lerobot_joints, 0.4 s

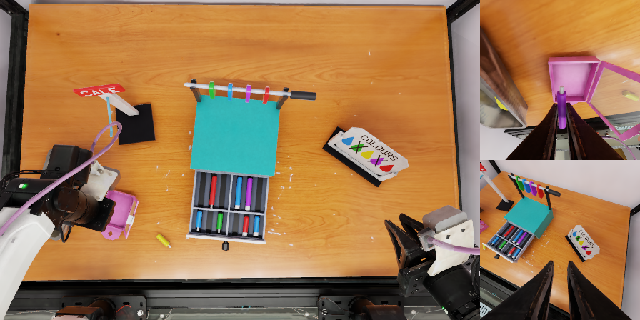R joints 1 51 66 -63 -14 -14, 235 -262 282, 65 25 -72, 35 -94 0, 18. L joints -3 96 59 -65 -3 13, 231 304 57, -20 6 -98, -28 -96 0, 10. Camera 298 -3 755, 8 -2 -100, 0 -100 2
{"right_j1.pos": 0.7, "right_j2.pos": 51.0, "right_j3.pos": 66.3, "right_j4.pos": -62.6, "right_j5.pos": -13.6, "right_j6.pos": -14.3, "right_grip.pos": 20, "left_j1.pos": -3.4, "left_j2.pos": 95.6, "left_j3.pos": 59.1, "left_j4.pos": -64.9, "left_j5.pos": -3.2, "left_j6.pos": 13.3, "left_grip.pos": 12}

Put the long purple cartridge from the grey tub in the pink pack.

{"right_j1.pos": 0.7, "right_j2.pos": 51.0, "right_j3.pos": 66.3, "right_j4.pos": -62.6, "right_j5.pos": -13.6, "right_j6.pos": -14.3, "right_grip.pos": 20, "left_j1.pos": -3.5, "left_j2.pos": 99.4, "left_j3.pos": 57.0, "left_j4.pos": -58.8, "left_j5.pos": -3.1, "left_j6.pos": 13.4, "left_grip.pos": 6}
